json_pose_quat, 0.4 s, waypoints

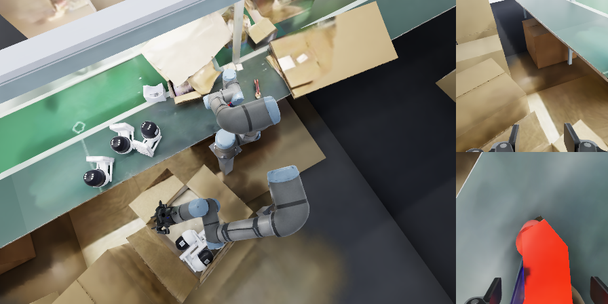R -223 -516 51, 0 0 -100, 40 -92 0, 88. L 558 -129 305, 77 -32 -56, -46 -88 -12, 49. Camera 242 56 1419, -16 -21 -96, -78 62 0
{"right": {"position": [-0.223, -0.516, 0.051], "rotation": [0.001, 0.979, 0.204, 0.002], "gripper": 0.088}, "left": {"position": [0.558, -0.129, 0.305], "rotation": [0.058, 0.849, -0.237, 0.468], "gripper": 0.049}}

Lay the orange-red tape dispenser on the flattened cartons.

{"right": {"position": [-0.223, -0.515, 0.042], "rotation": [0.000, 0.979, 0.203, 0.001], "gripper": 0.048}}
